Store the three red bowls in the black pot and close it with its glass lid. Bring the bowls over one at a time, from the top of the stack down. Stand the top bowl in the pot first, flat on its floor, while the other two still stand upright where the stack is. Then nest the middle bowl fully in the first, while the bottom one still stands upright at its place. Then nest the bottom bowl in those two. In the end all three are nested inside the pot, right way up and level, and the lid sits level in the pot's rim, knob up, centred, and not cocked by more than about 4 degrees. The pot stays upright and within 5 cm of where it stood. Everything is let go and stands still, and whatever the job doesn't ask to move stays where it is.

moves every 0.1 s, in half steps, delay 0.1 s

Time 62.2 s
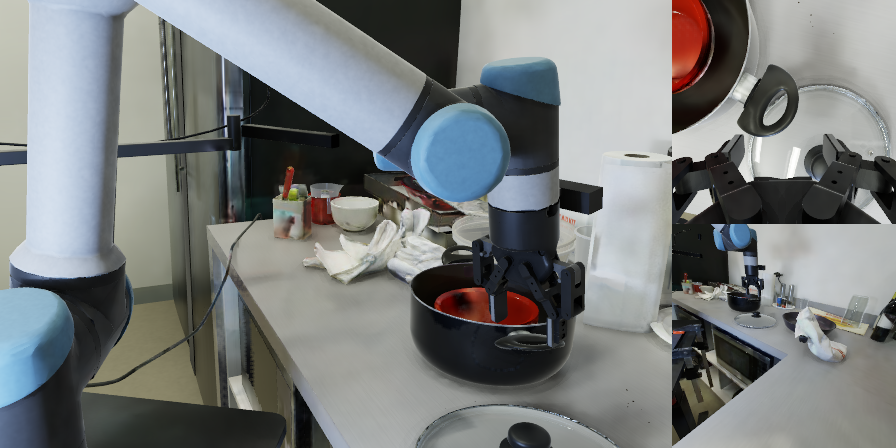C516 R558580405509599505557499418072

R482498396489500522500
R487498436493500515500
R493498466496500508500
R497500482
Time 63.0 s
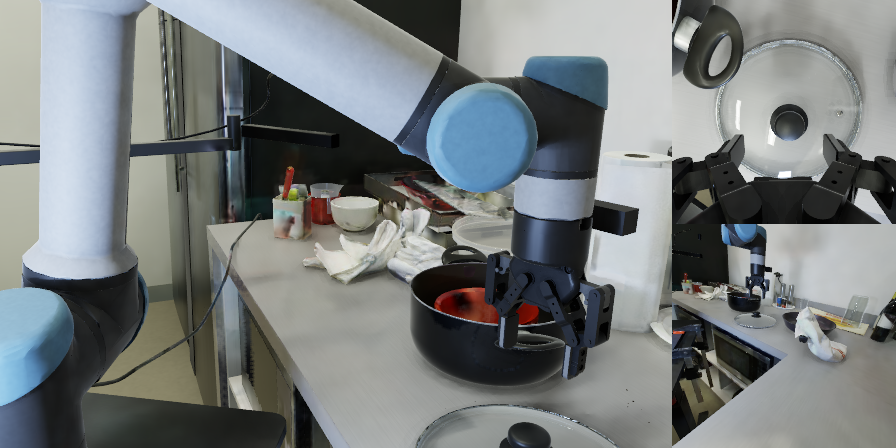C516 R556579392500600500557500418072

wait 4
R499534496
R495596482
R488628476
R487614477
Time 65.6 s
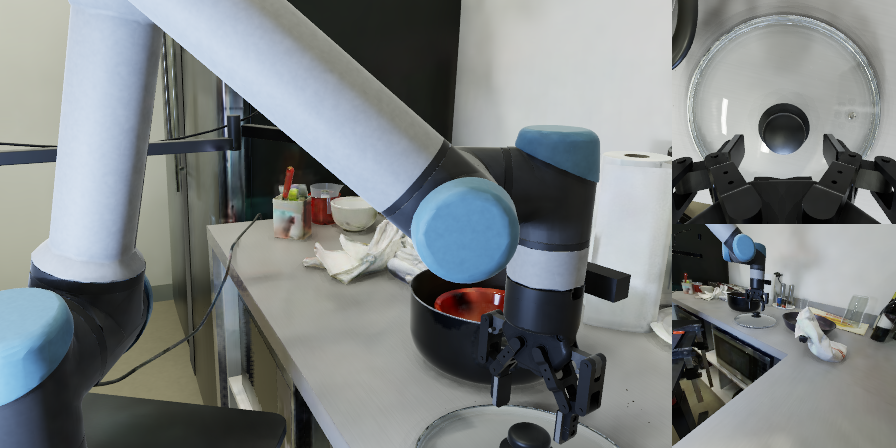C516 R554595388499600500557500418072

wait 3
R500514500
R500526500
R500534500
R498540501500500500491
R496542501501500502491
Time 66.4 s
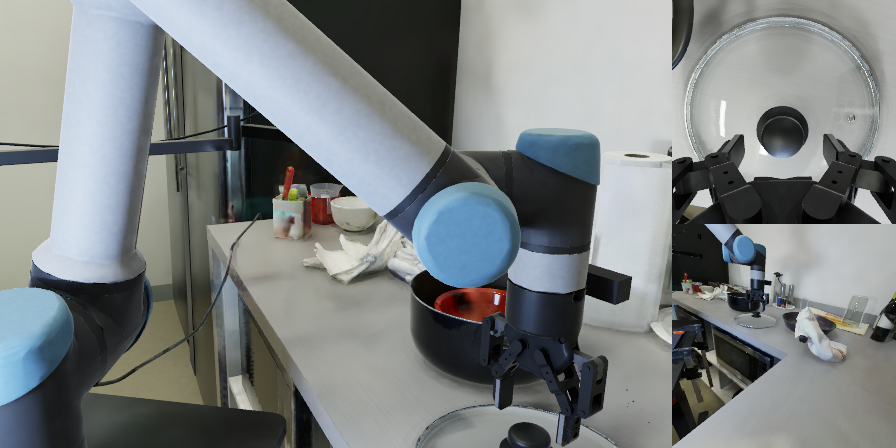C516 R555597389500600500557500418072

R496534501501500502460
R496526501501500502460
R494518499501500502460
R494512499501500502460
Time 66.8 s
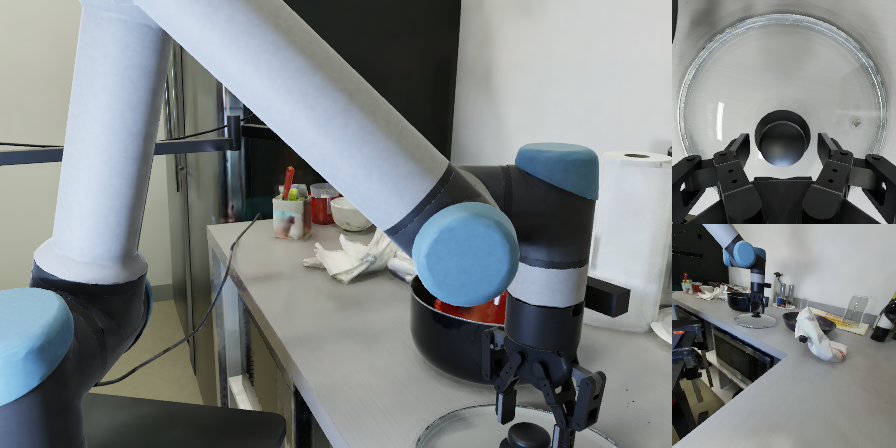C516 R555600389500600500557500418049

R494510499498500501460
R493506497499500503460
R493506497499500503460
R493506497499500503460
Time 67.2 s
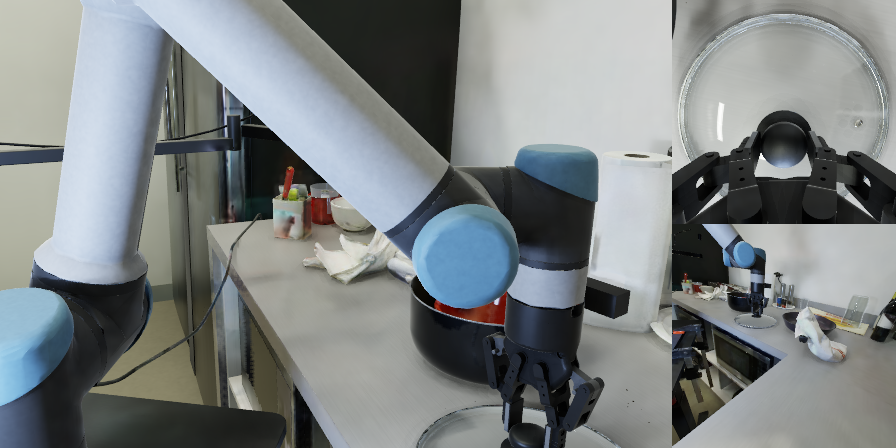C516 R555600389500600500557500418042

R493506497
R494506499
R494506499
R494506499
R494496499
R494488499
R493480490
R494474480
R492470471
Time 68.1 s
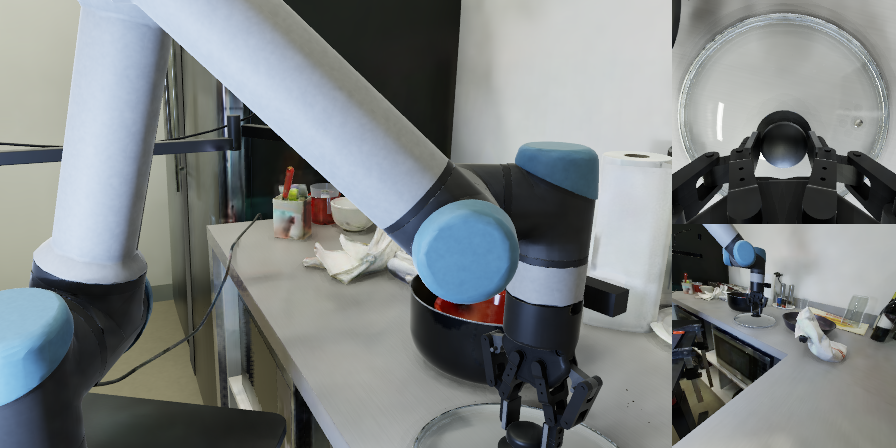C516 R554599389499600500557501418042

R492468464
R493474469
R493472469
R494470470
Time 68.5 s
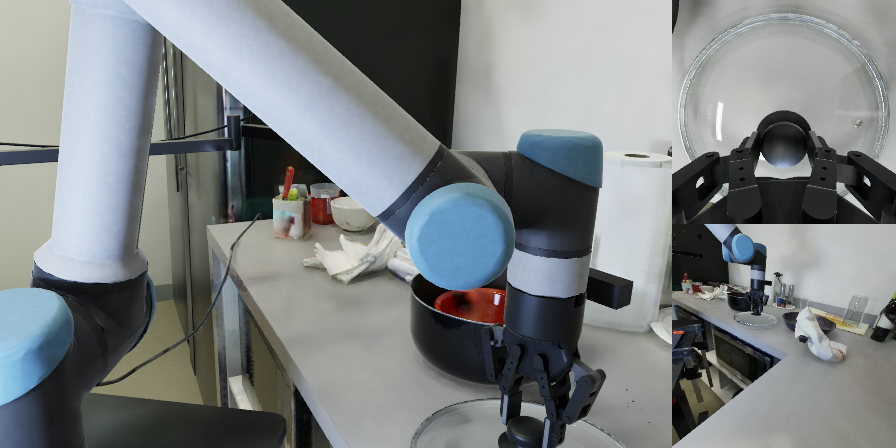C516 R553595385499600500557501418042

R493466469
R493462469
R494460467
R495466472
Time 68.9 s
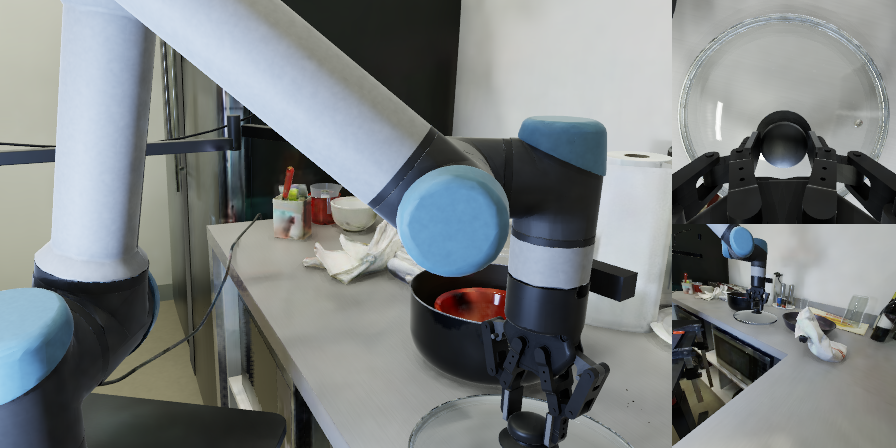C516 R552591382499600500557501418042

R496464476
R496460481
R499456484
R500452486
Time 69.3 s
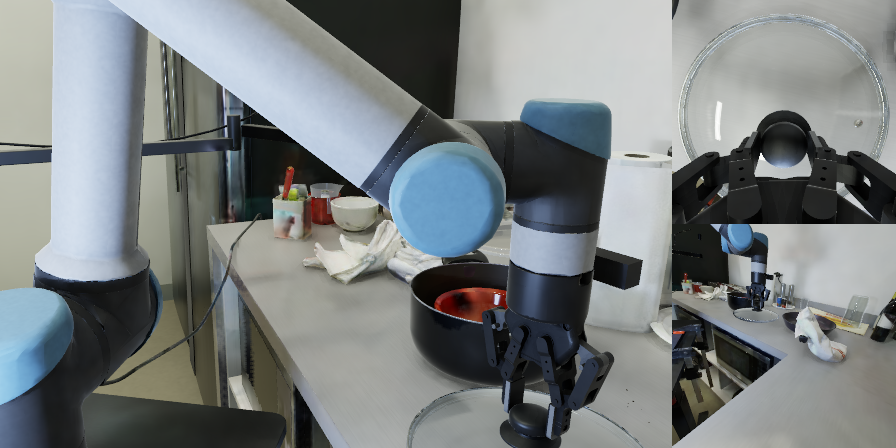C516 R552587380499600500557501418042

R499460488
R500458490
R500458493
R501454494
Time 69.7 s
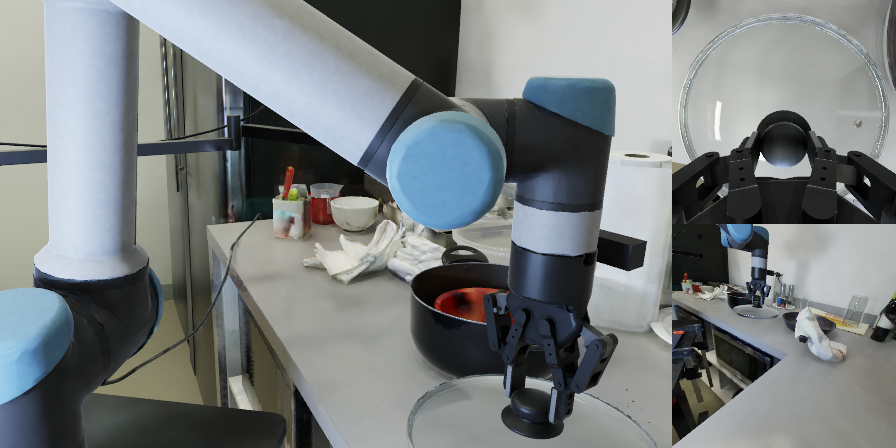C516 R552583379499600500557501418042

R502452496
R502452496
R502452496
R502450496
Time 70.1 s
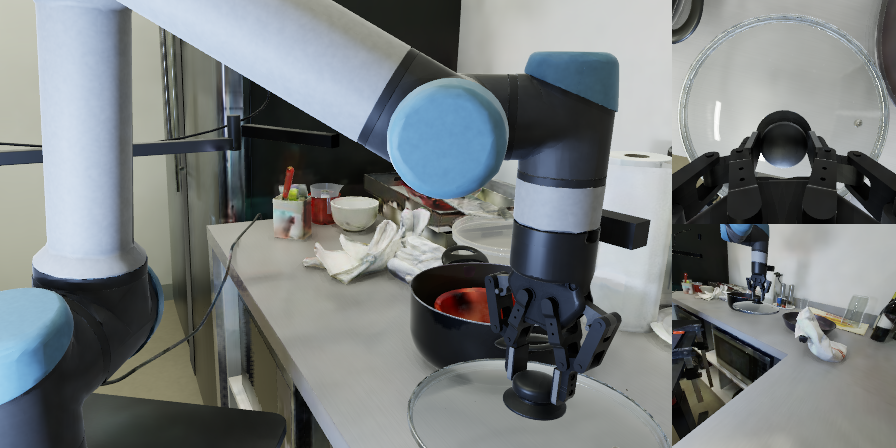C516 R552577379499600500557501418042

R502450496
R502448496
R499452496
R499462496
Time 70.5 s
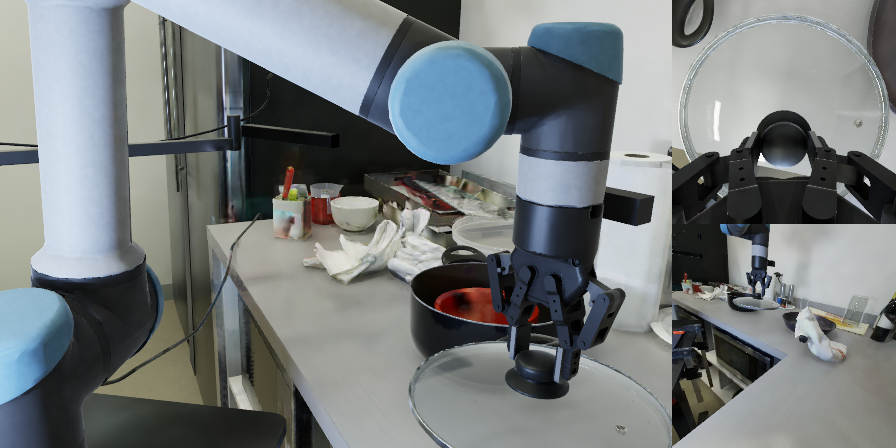C516 R552571379499600500557501418042

R499474496
R502484496
R502492496
R502496496
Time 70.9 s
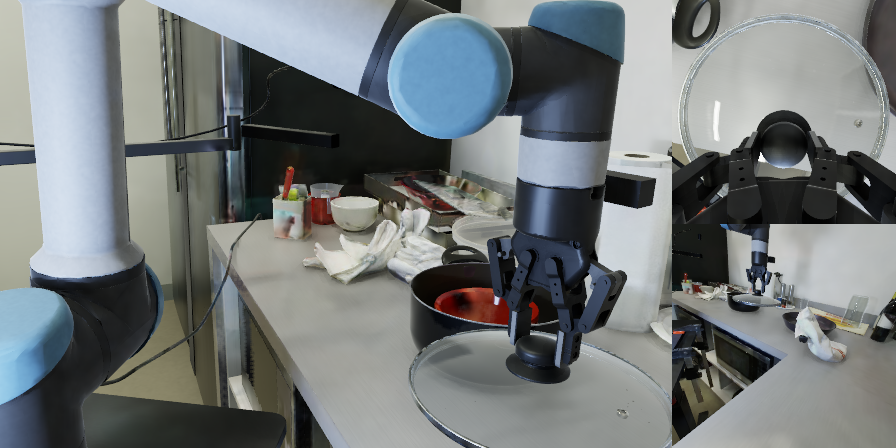C516 R552568379499600500557501418042

R502498496
hold
hold
hold
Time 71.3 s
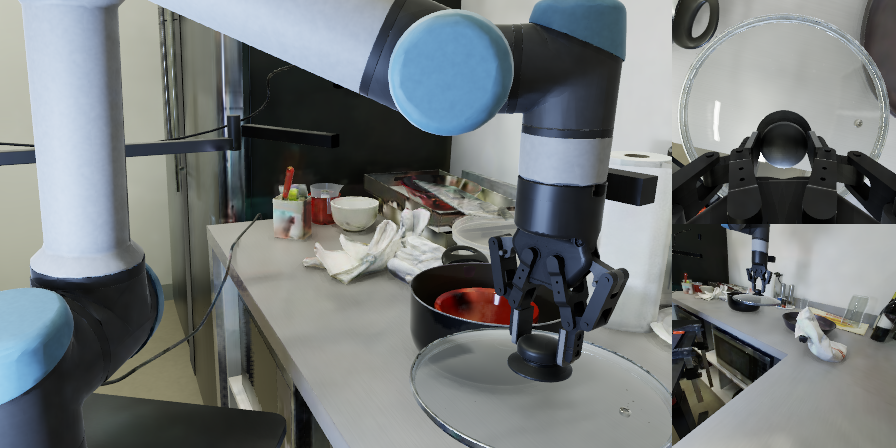C516 R552568378499600500557500418042

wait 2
R508498519
R531496569
R557492645
R576494737
R564496711
R558500776
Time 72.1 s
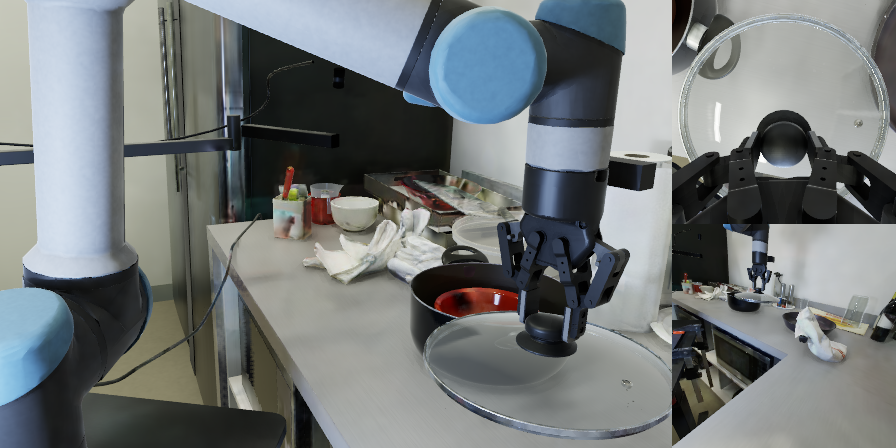C516 R559566396500600500557500418042

R536504714
R523508769
R510508707
R495514749
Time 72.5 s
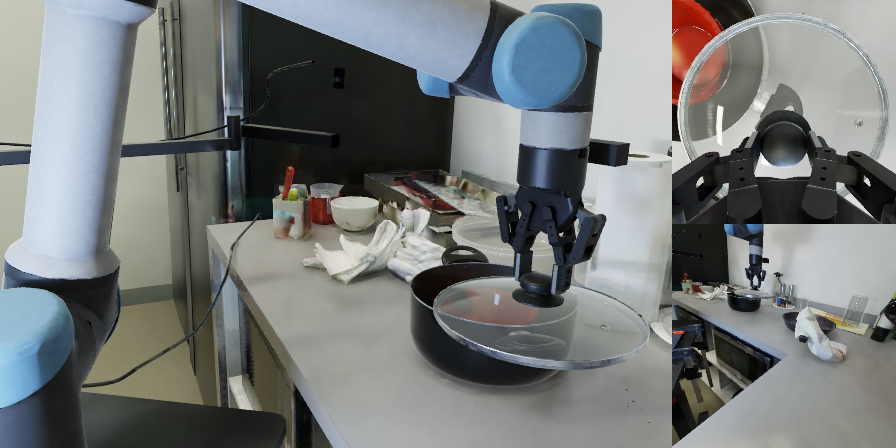C516 R564566424500600500557500418042

R479516758
R477516706
R474514674
R478512612
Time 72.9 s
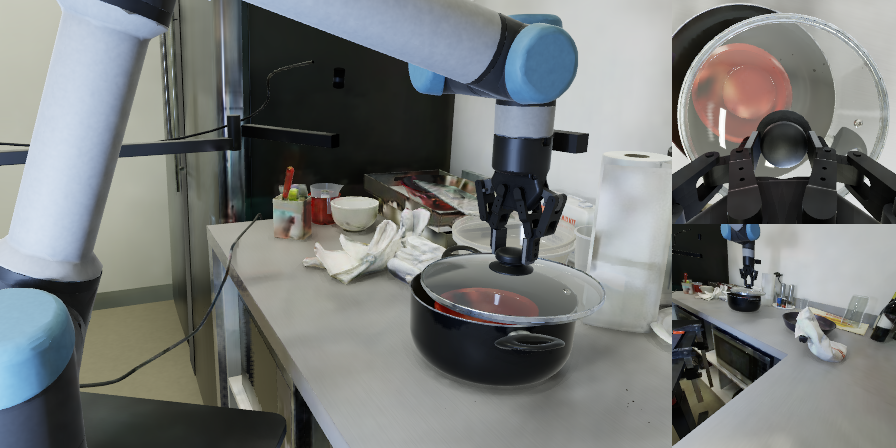C516 R563568451500600500557500418042

R485510569
R490508538
R494506519
R495506511
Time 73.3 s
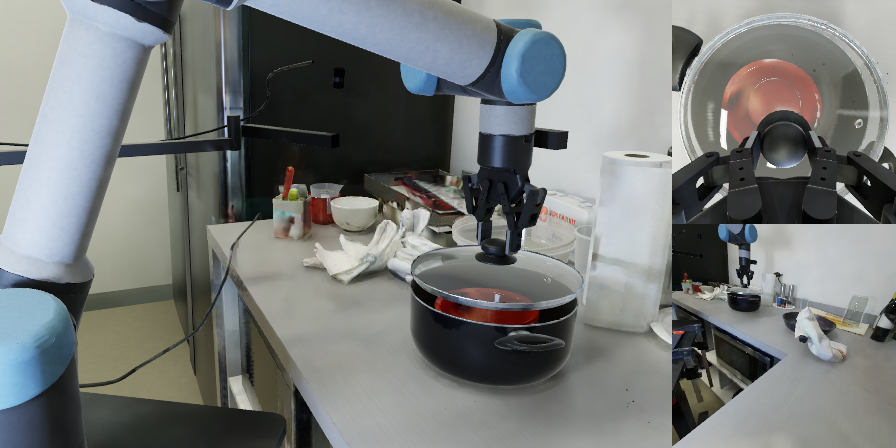C516 R561568459500600500557500418042

R496504505
R497504502
hold
hold
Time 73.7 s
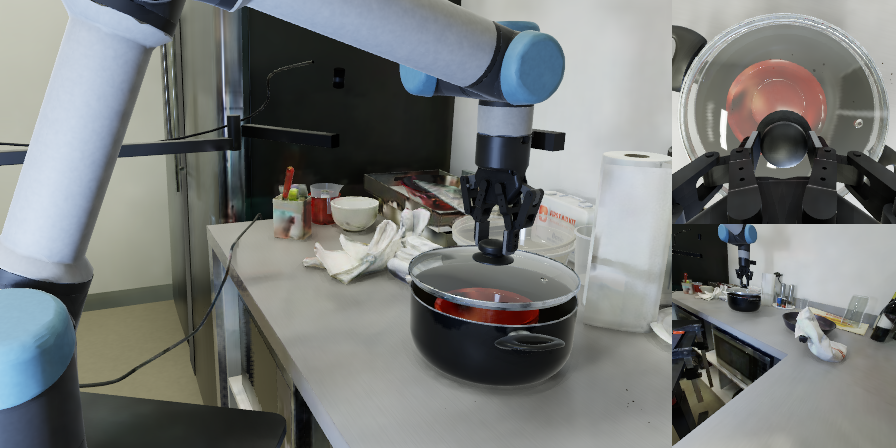C516 R561569460499600500557500418042

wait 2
R501512497
R501524497
R501532497
R501538497
R501534497
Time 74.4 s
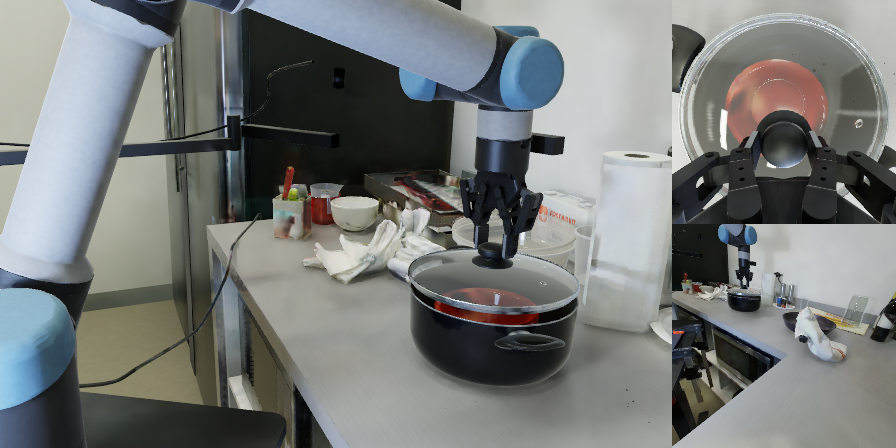C516 R561571460499600500557500418042

R501528497
R501522497
R501518497
R501516497
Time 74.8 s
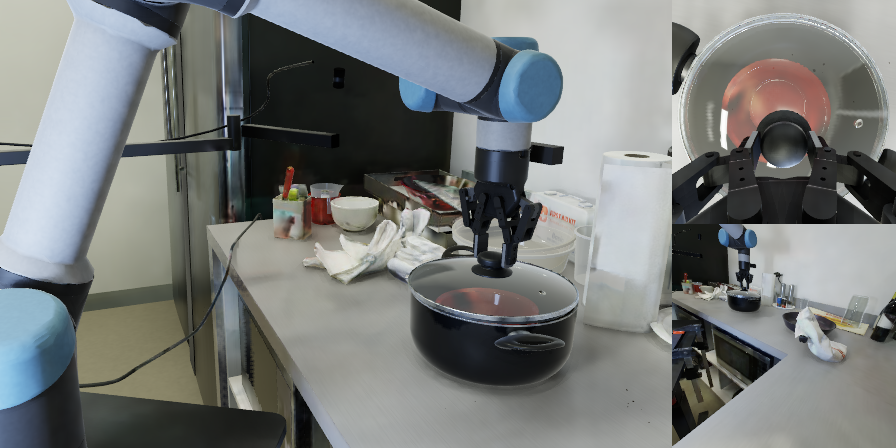C516 R561574460499600500557500418042

R499514498
R499514498
R499514498
R499512498
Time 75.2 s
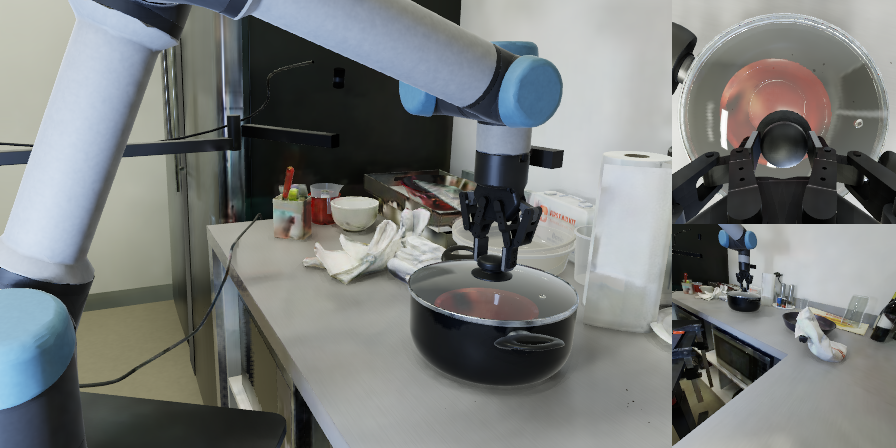C516 R561575460499600500557500418042

R499512498
R499512498
R499512498
R498512497500500500530
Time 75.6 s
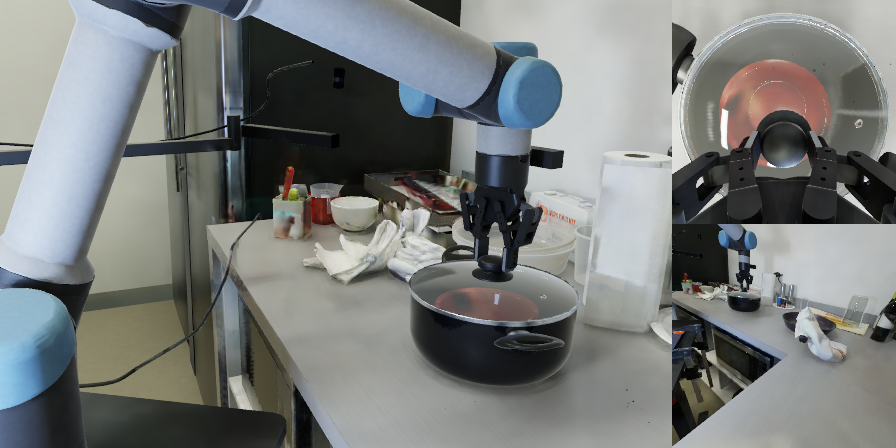C516 R561575460500600500557500418042

R496512498500500500530
R496512498500500500530
R496512498498500501530
R496510498498500501523
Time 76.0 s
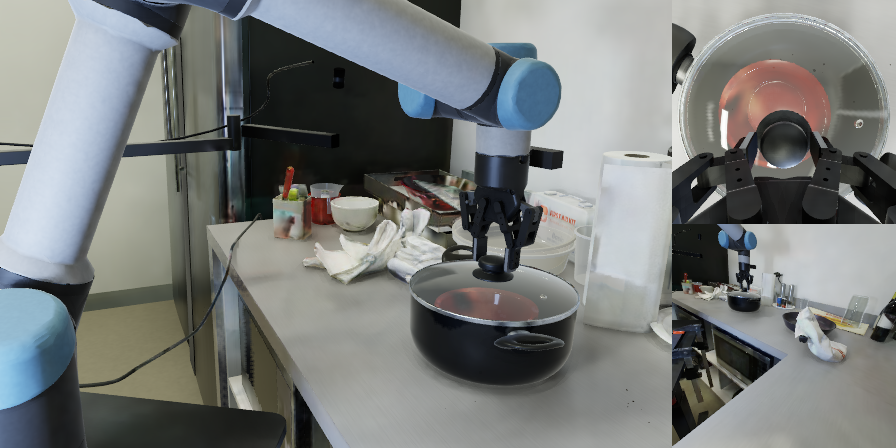C516 R561575460500600500557500418063

R498508497498500501509
R499506498
R499504498
hold
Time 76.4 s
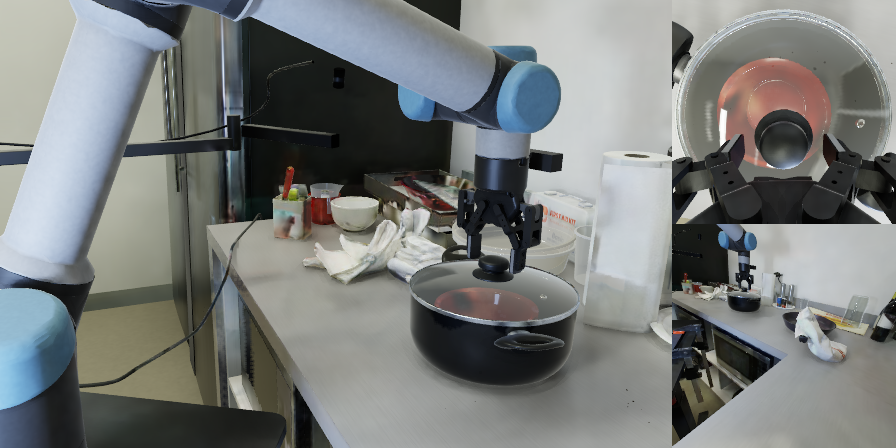C516 R561576460500600500557500418072

hold
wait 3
R498488501500500500506
R500476500500500500506
R500464500500500500506
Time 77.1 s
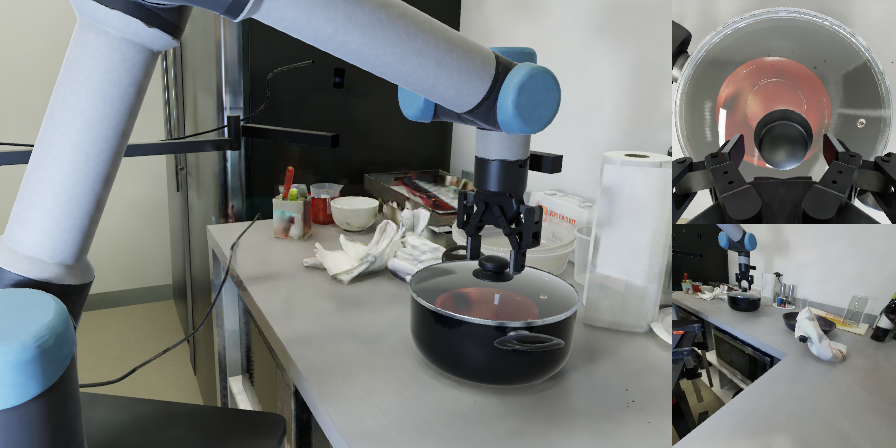C516 R561577460499600499557500418072

R501452502502500499506
R503446501
R504444502
R504442502502500499507
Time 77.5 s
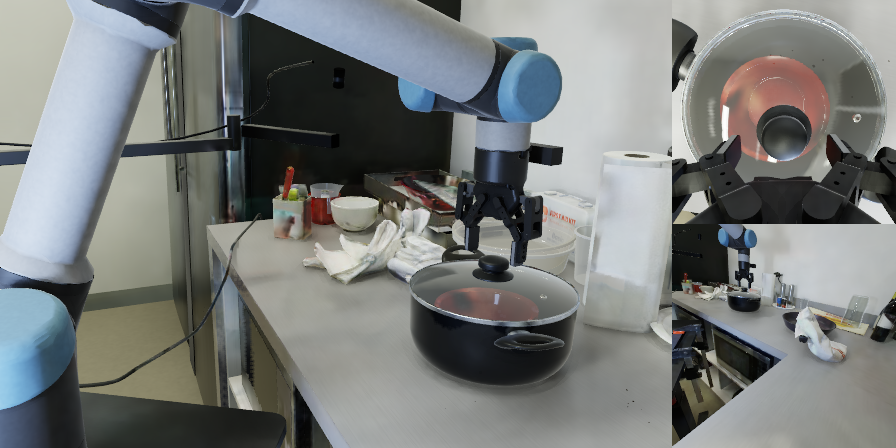C516 R561572460499600499557500418078

R504440502502500499507
R503440501502500499507
R503440501502500499507
R503440501
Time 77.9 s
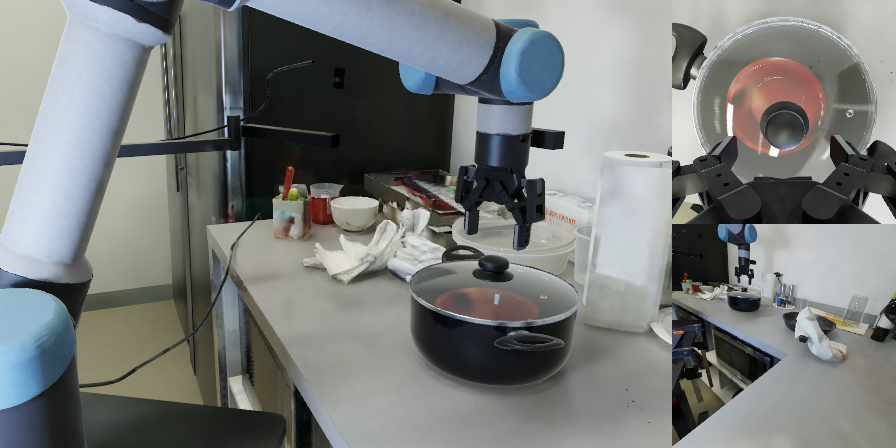C516 R561567460499600499557500418085

R503440501
R504452499
R504464499
R504474499
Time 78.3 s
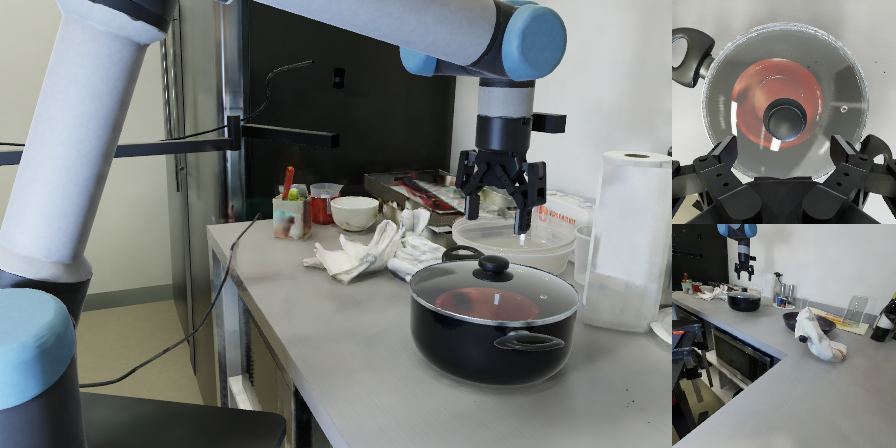C516 R560561460499600499557500418085

R504482499
R503486501
R503492501
hold
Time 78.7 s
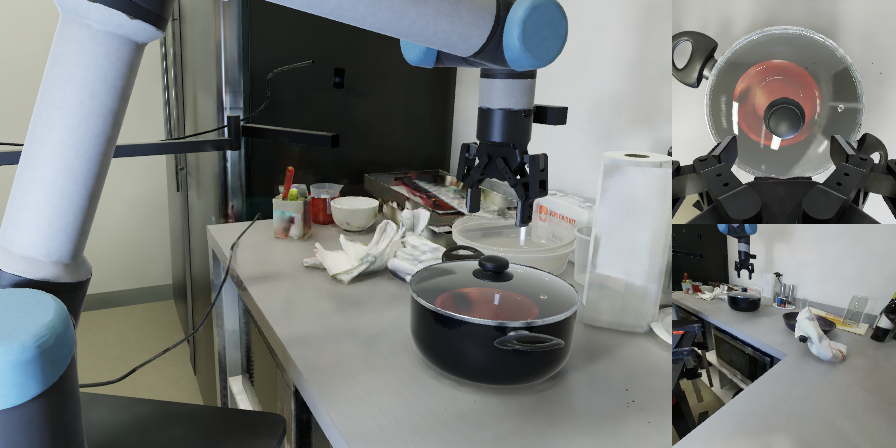C516 R561559460499600500557500418085

hold
hold
R500504500
R500504500
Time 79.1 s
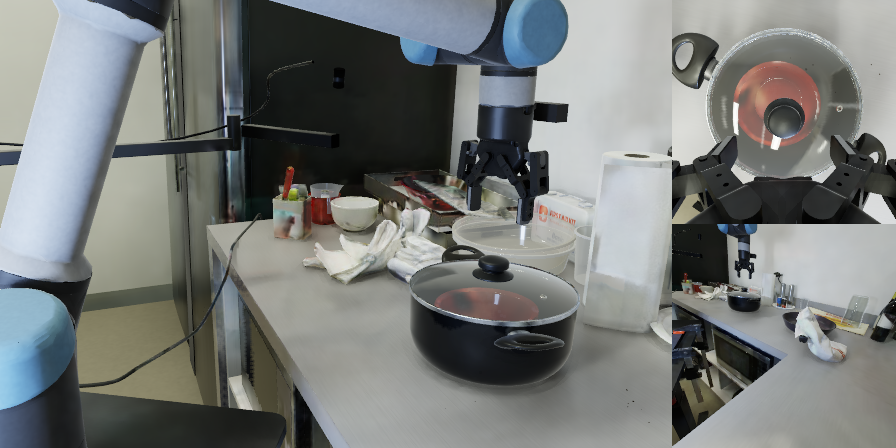C516 R561559460500600500557500418085

R500504500
R500504500
R499504498
R497504499
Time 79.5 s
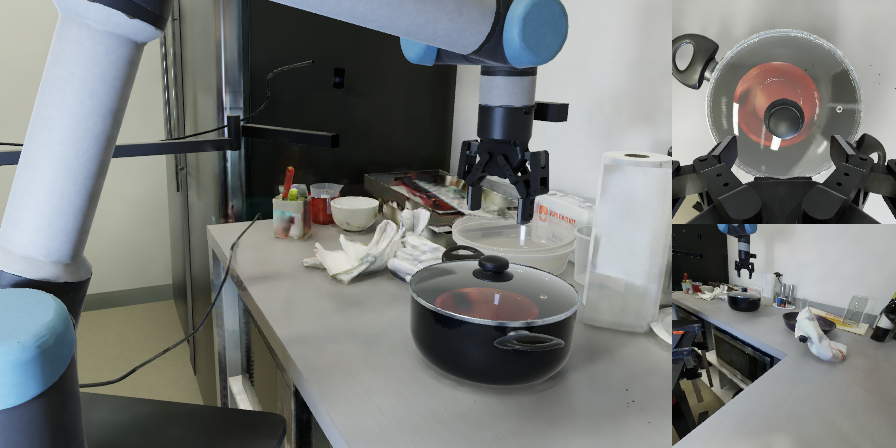C516 R561559460500600500557500418085

R497504499
R497504499
hold
hold
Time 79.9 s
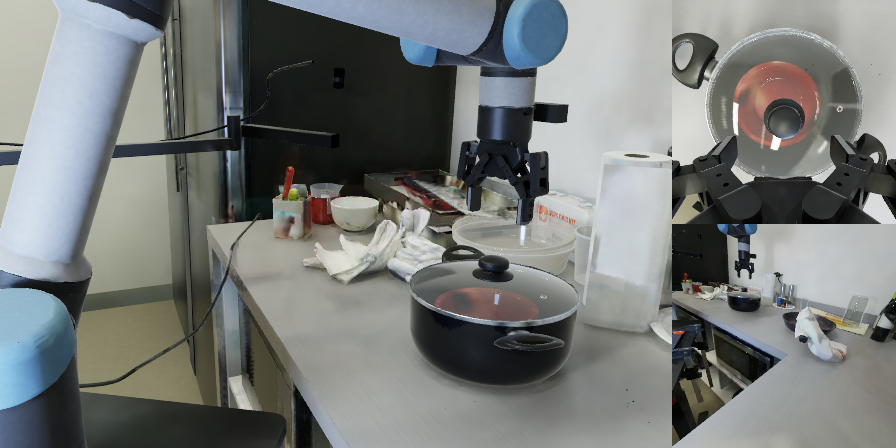C516 R561559460500600500557500418085

hold
hold
hold
hold
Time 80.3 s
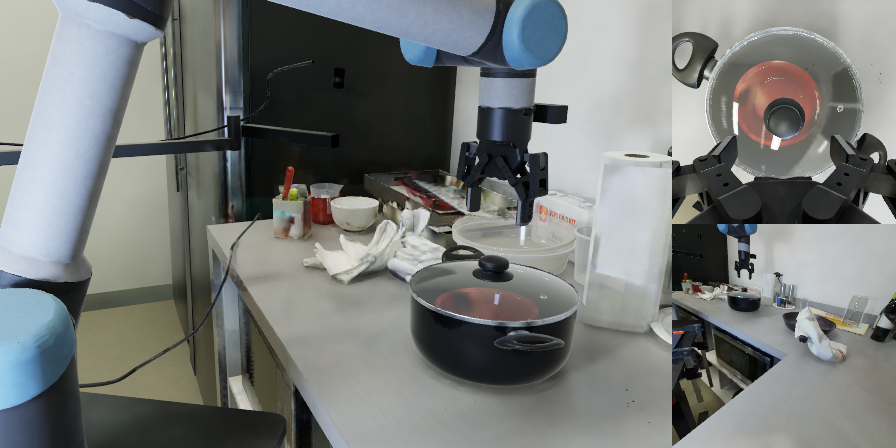C516 R561559460499600500557500418085

done
